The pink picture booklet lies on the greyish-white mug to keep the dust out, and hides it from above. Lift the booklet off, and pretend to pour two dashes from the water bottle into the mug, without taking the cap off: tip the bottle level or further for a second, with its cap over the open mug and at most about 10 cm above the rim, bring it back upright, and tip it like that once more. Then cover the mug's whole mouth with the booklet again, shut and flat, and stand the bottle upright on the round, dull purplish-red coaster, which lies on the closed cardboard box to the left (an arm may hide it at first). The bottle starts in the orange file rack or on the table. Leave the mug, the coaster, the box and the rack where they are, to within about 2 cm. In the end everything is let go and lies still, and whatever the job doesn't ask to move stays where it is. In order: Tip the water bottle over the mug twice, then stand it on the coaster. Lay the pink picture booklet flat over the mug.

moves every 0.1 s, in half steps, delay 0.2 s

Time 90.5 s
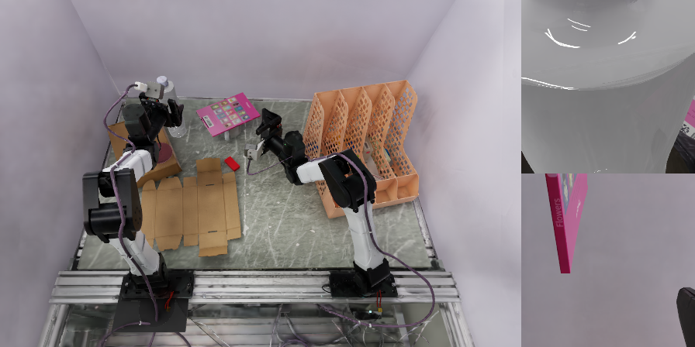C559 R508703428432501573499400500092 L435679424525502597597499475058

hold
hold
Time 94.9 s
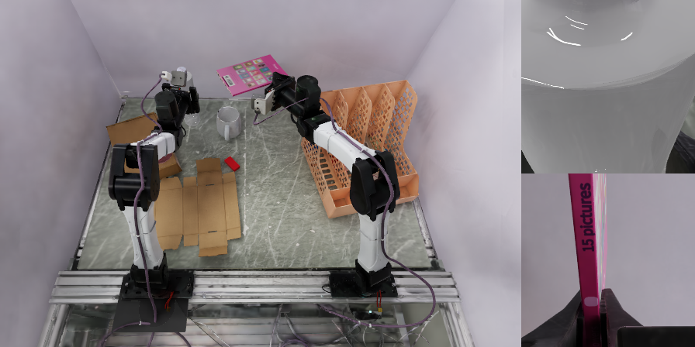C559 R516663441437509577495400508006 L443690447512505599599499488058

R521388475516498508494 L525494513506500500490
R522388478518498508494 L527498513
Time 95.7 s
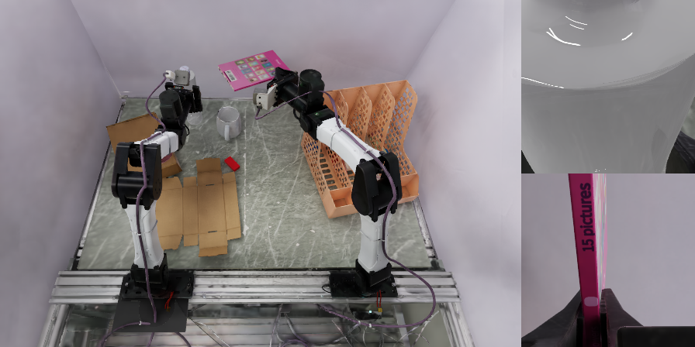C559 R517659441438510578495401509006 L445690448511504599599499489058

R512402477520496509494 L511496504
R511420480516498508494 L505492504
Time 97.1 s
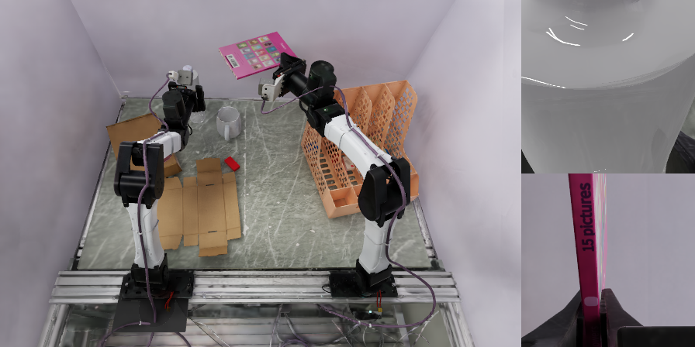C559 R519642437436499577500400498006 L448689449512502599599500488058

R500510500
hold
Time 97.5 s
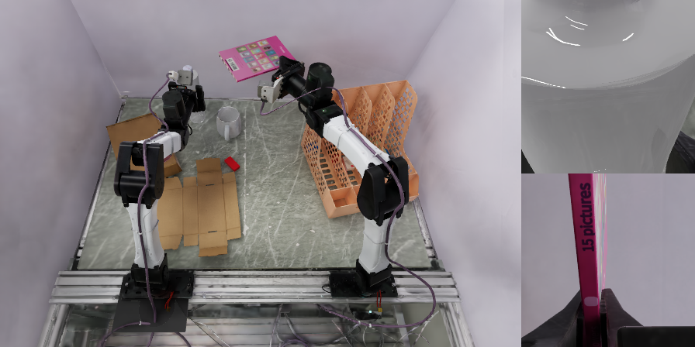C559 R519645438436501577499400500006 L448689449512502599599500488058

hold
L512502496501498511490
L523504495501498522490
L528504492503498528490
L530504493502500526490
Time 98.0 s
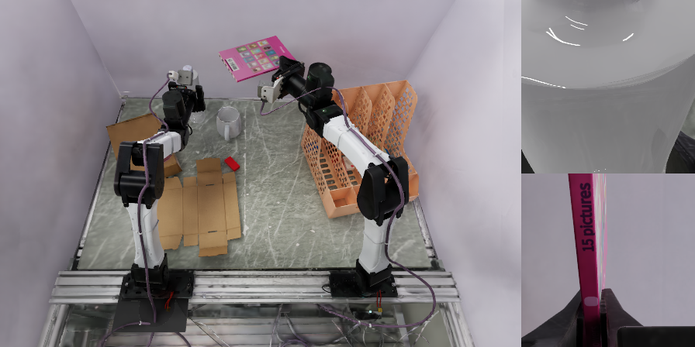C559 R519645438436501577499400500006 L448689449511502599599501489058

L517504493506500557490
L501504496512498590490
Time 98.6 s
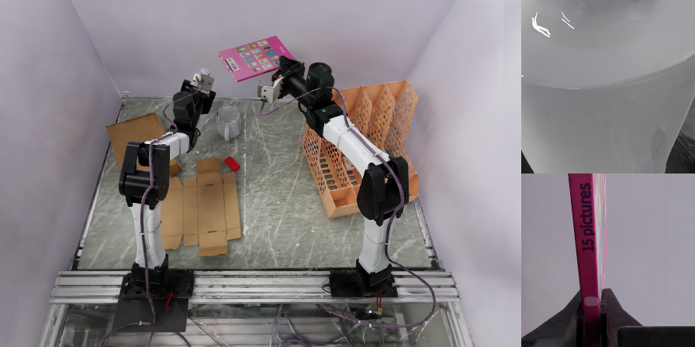C559 R519646438436501577499400501006 L452688449512501599589544489058

L493512496520498669490
L493506496520498663490
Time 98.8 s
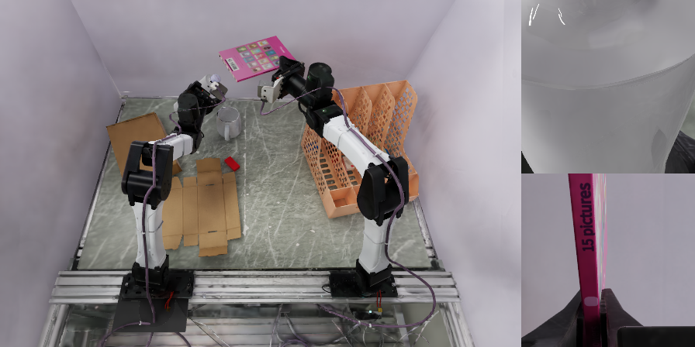C559 R519646438436501577499400501006 L452688449513501599566574491058

L496498494518498635490
L500494494518500611490
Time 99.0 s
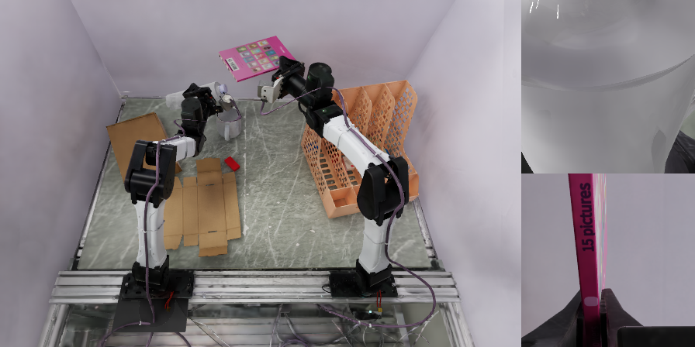C559 R519646438436501577499400501006 L452689449513502599533594494058

L502494494511500573490
L504498495508500547490
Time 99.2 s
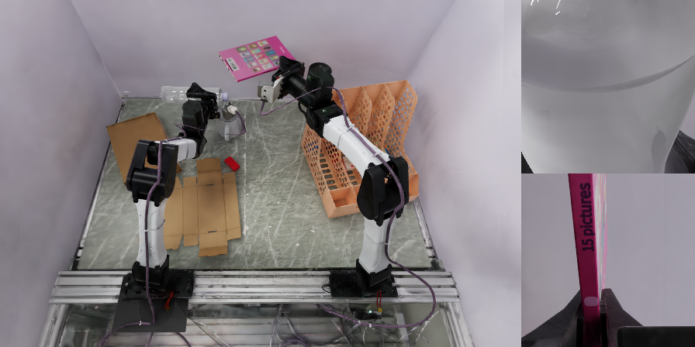C559 R519646438436501577499400501006 L452689449513502599502600497058

L502502494504500525490
L502506494501500515490
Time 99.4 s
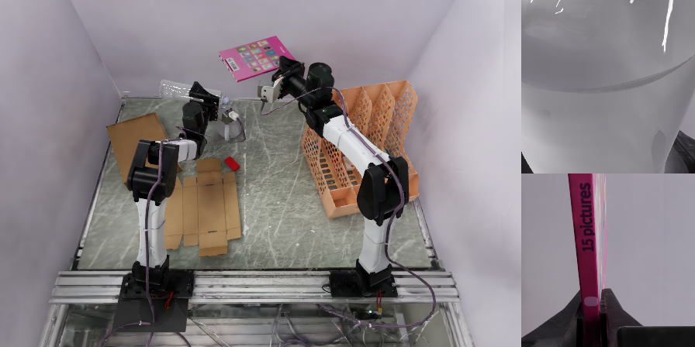C559 R519646438436501577499400501006 L452688449513502599485599500058

L502510494501500509490
L502512494499500508490
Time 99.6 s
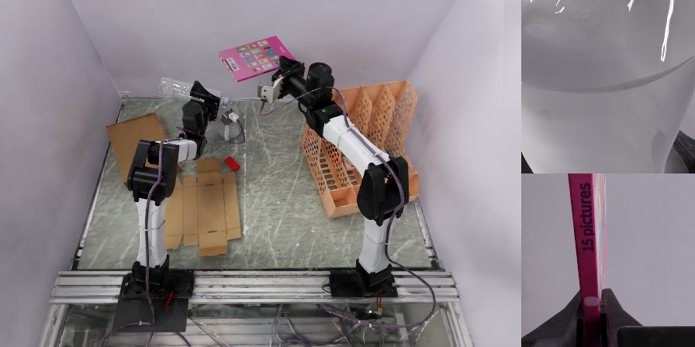C559 R519646438436501577499400501006 L452687449513501599480598502058

L502512494
L501510496
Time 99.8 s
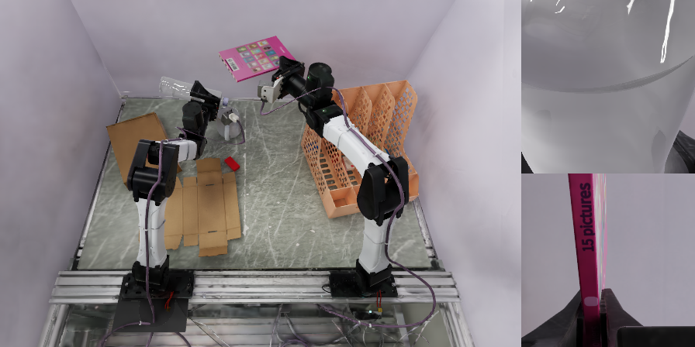C559 R519646438436501577499400501006 L452687449513501599478598502058

L503504499
hold
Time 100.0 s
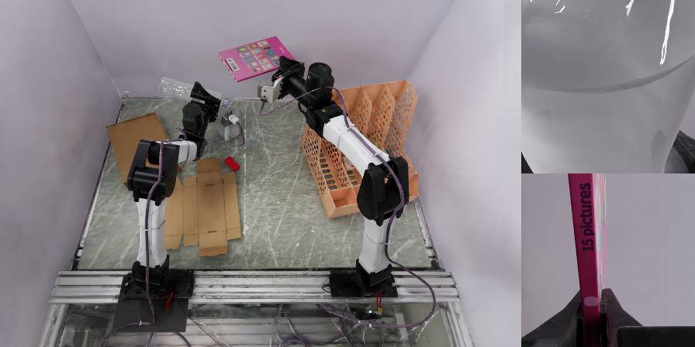C559 R519646438436501577499400501006 L452688448513502599476597502058

L503498499497500482490
L503498499496500467490
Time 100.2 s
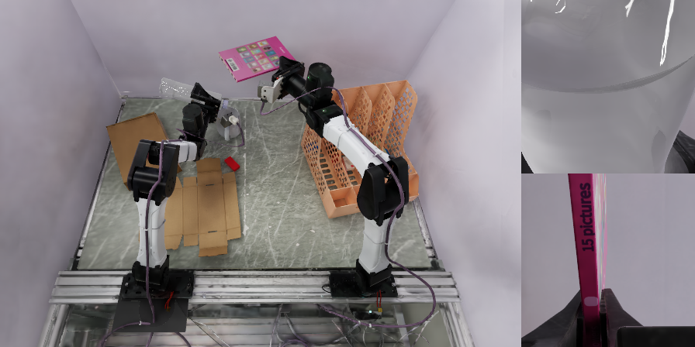C559 R519646438436501577499400501006 L452689448513502599475597501058

L502500501491500432490
L500496500488500403490
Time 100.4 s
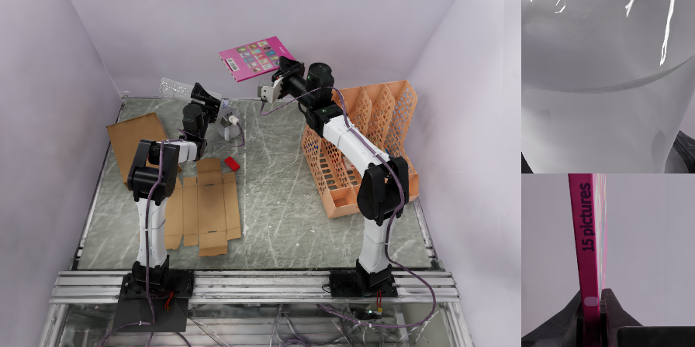C559 R519646438436501577499400501006 L452689448513502599477597501058

L500492500484500370490
L500486500482500346490
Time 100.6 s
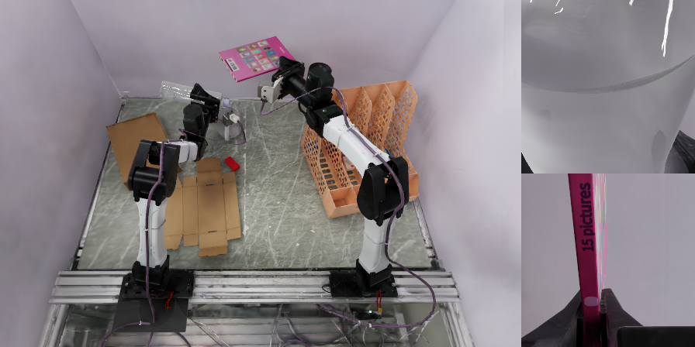C559 R519646438436501577499400501006 L452690448513502599490599500058

L500474500480500331490
L499456502482498321490
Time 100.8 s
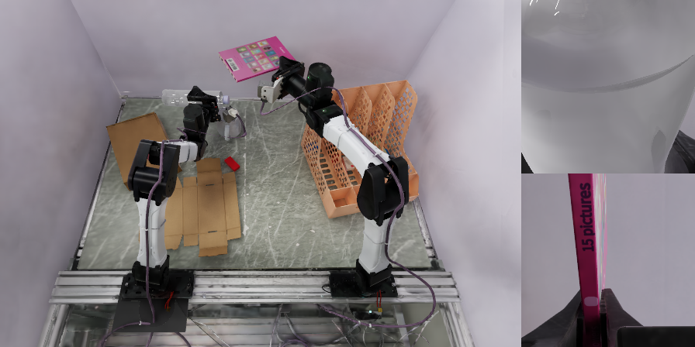C559 R519646438436501577499400501006 L452693448513503599517598495058

L501438503484498320490
L497426503488498321490
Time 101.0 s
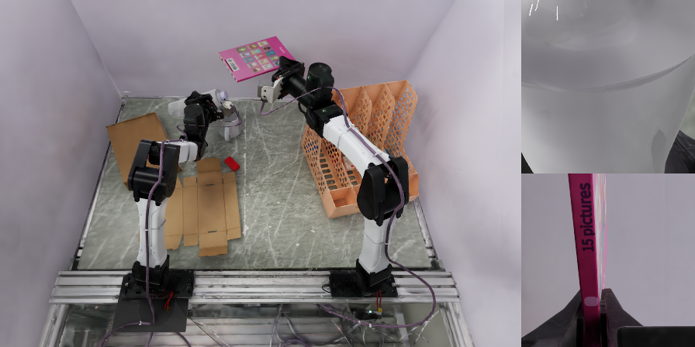C559 R519646438436501577499400501006 L453698448512505599552585489058

L488426504492498354490
L487432502496502387490
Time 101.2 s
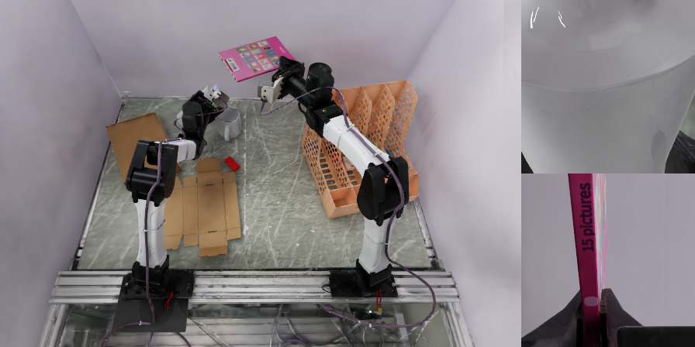C559 R519646438436501577499400501006 L453698448511506599581558488058

L491434503499504422490
L497434501503506448490
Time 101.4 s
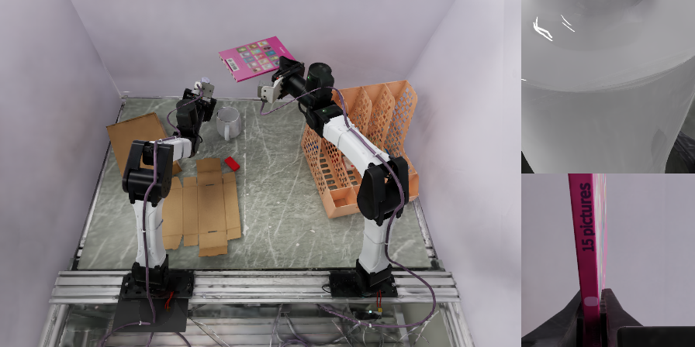C559 R519646438436501577499400501006 L451698448509505599596528490058

L502432501504506468490
L508430501508506490490
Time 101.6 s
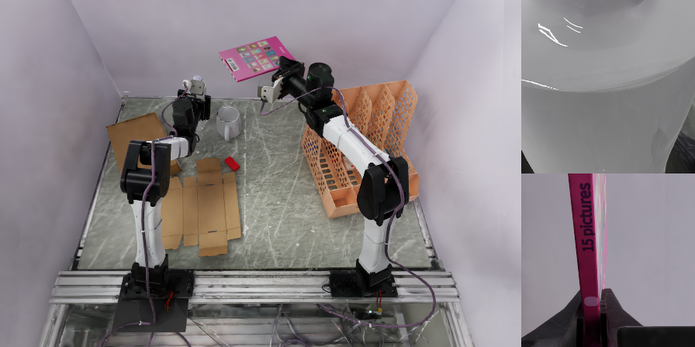C559 R519646438436501577499400501006 L450699448509506599599511491058

L513430500509504509490
L513430500511504518490
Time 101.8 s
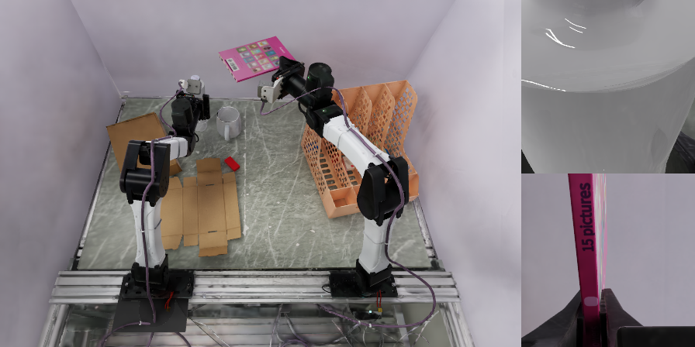C559 R519646438436501577499400501006 L450699448509506599599505490058

L508428501515504556490
L508428501521504589490
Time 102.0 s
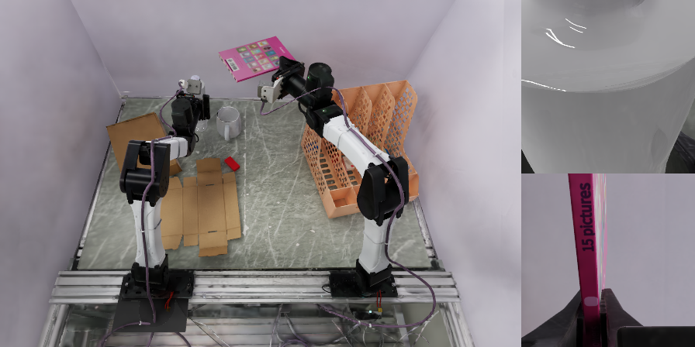C559 R519646438436501577499400501006 L450699448509506599599507490058

L506428502524504624490
L499430502528504649490
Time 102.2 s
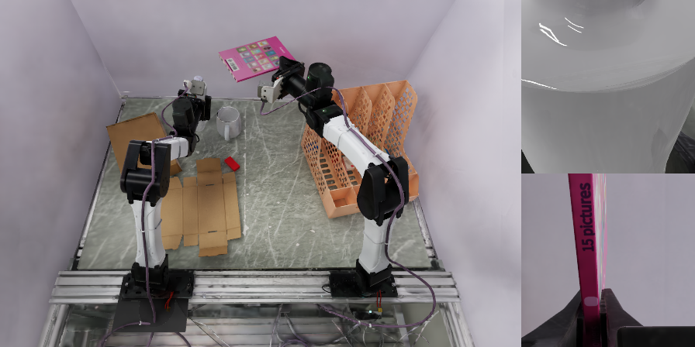C559 R519646438436501577499400501006 L451699448510506599597519489058

L493432502530504662490
L486438504532502669490
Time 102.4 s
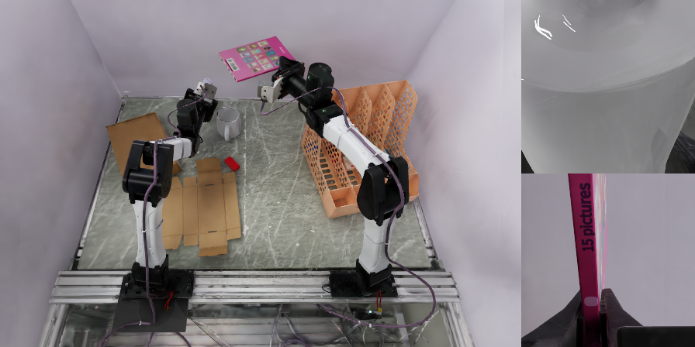C559 R519646438436501577499400501006 L453698448512506599588546487058

L486448504530500662490
L489464503526500654490
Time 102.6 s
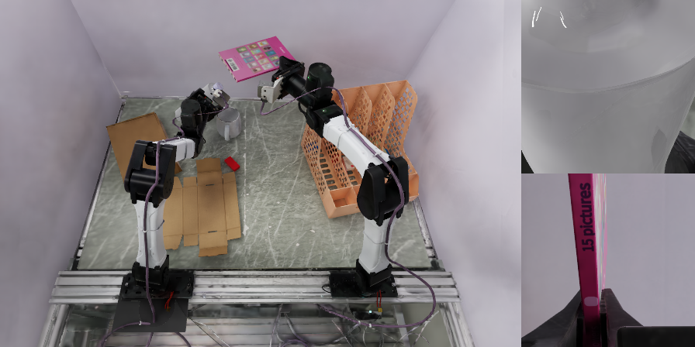C559 R519646438436501577499400501006 L453695448513505599564576488058

L494484500518498628490
L498494499513498606490
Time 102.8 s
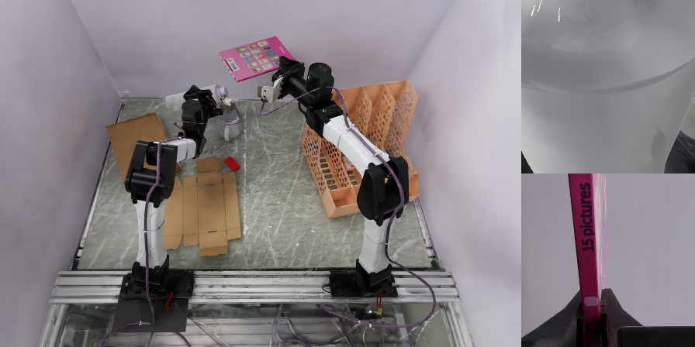C559 R519646438436501577499400501006 L452690448513502599531595494058

L500494500509500568490
L500488500508500540490
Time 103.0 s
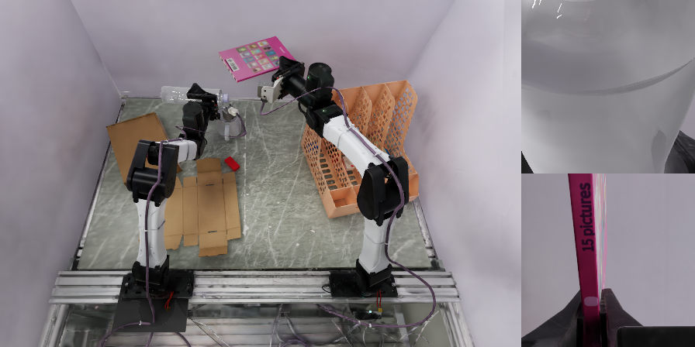C559 R519646438436501577499400501006 L452690448513502599500600498058

L500488500506500521490
L500490500503500509490
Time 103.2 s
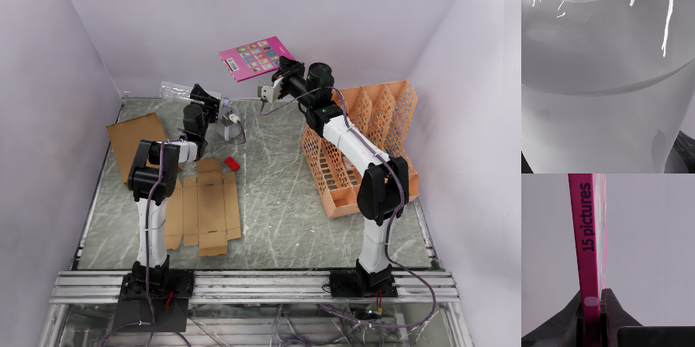C559 R519646438436501577499400501006 L452690448513503599483599500058

L500496500
hold
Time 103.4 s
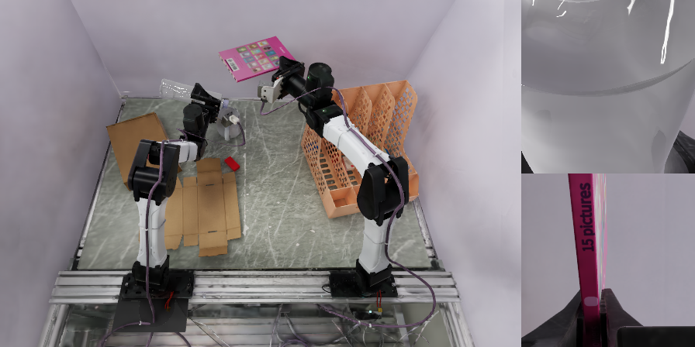C559 R519646438436501577499400501006 L452689448513502599478598501058

hold
hold
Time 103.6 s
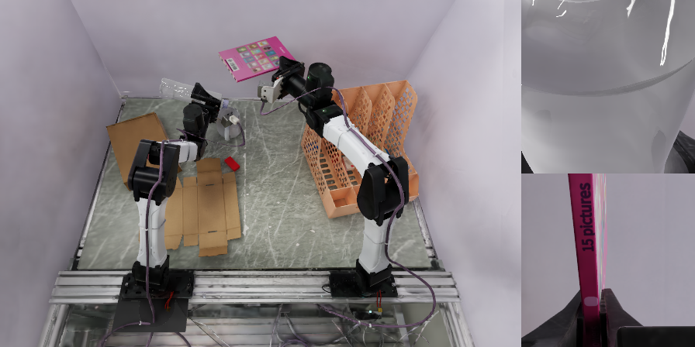C559 R519646438436501577499400501006 L452689448513502599477597502058

hold
hold
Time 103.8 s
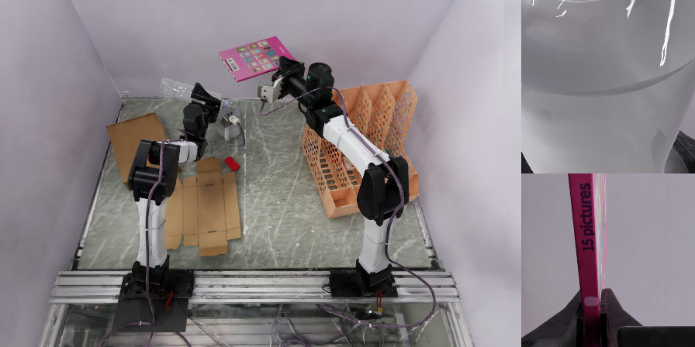C559 R519646438436501577499400501006 L452689448513502599476597502058

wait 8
L500498500497500484490
L500498500496500469490
L500498500492500430490
L500496500487500399490
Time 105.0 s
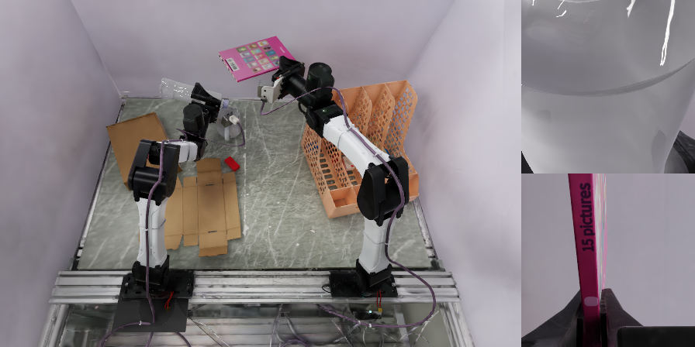C559 R519646438436501577499400501006 L452689448513502599478598501058

L500492500484500366490
L503482499482500344490
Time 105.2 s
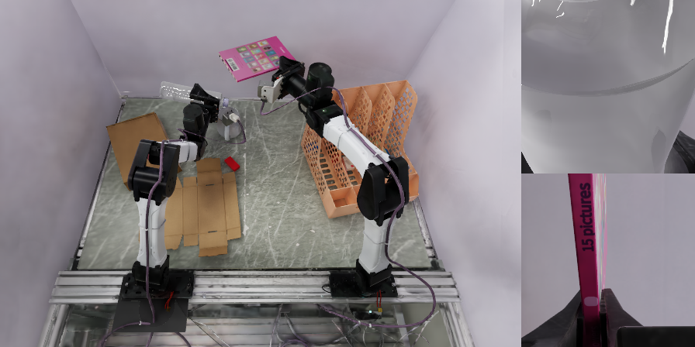C559 R519646438436501577499400501006 L452691448513502599492600499058

L502464501482500332490
L502446501486498327490
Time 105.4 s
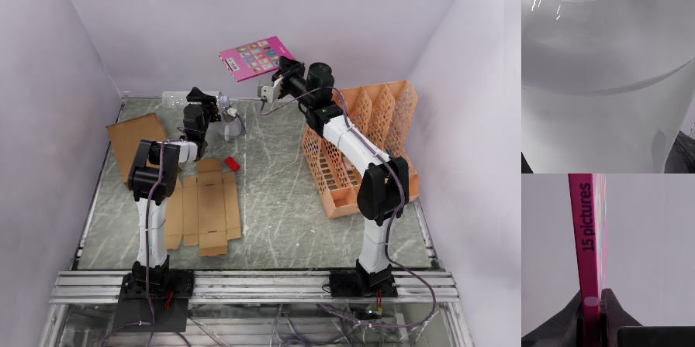C559 R519646438436501577499400501006 L452695448512504599521597493058

L501432503491498345490
L497430503495498363490
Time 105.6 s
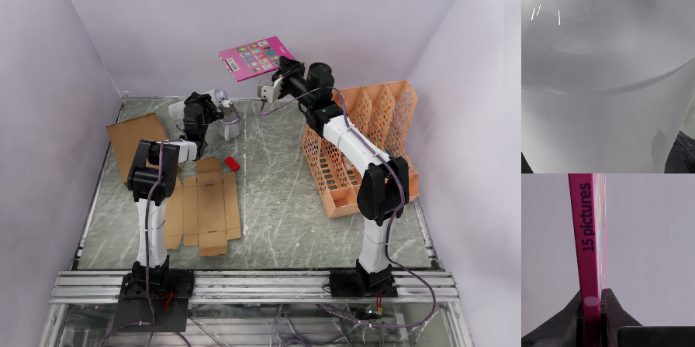C559 R519646438436501577499400501006 L453698448512507599556582488058

R489524501 L485414487499500407490
R480550502 L474398470503502440490
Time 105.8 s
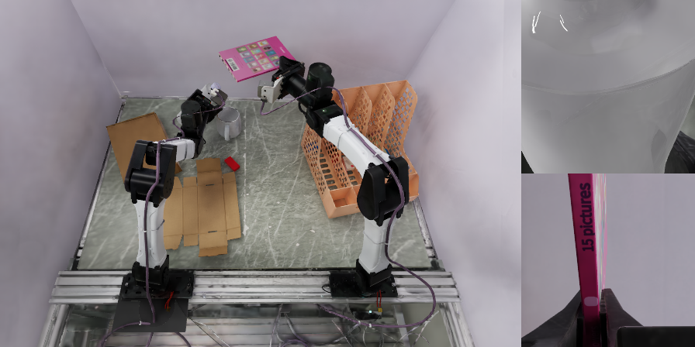C559 R519646438436501577499400501006 L452697448511506599581557488058

R480554504 L475394466505504466490
R471564505 L465392453507504479490
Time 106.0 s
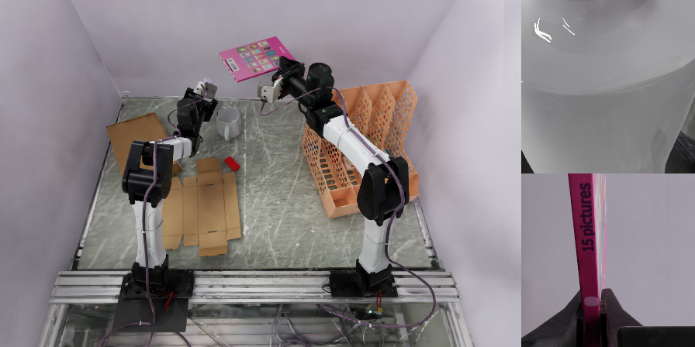C559 R519647438436502577499400501006 L451696447509506599592537489058

R463568509506500502494 L459406446505502485490
R458580511506500502494 L455430439499502489490
